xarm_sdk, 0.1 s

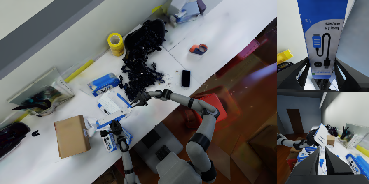R 462 -81 316, 16 99 4, 99 -16 -1, 16. L 485 68 324, 67 -33 67, -69 7 72, 61. Camera 392 -71 1295, 11 -10 -99, -66 -75 0
right.set_servo_cartesian([462.4, -81.0, 315.6, -18.3, -87.3, -80.9])
right.set_gripper_position(148)
left.set_servo_cartesian([484.8, 67.5, 324.0, 47.2, -10.6, 73.1])
left.set_gripper_position(580)

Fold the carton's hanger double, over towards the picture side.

right.set_servo_cartesian([459.5, -79.4, 313.6, -33.2, -87.0, -65.7])
right.set_gripper_position(151)
left.set_servo_cartesian([483.9, 67.9, 325.9, 47.2, -9.7, 73.4])
left.set_gripper_position(432)
